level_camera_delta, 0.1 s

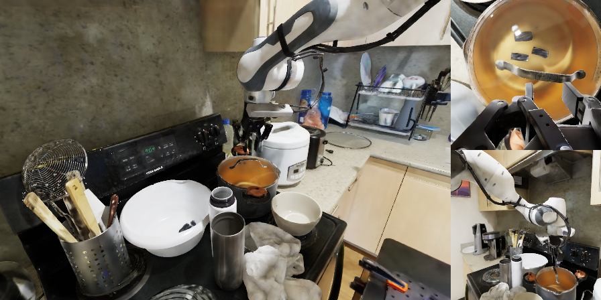R 81 321 698, -5 100 3, -96 -4 -27, 34. Camera 542, -1 42 91, 100 2 0

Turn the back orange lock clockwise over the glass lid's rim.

R493501525504470499500
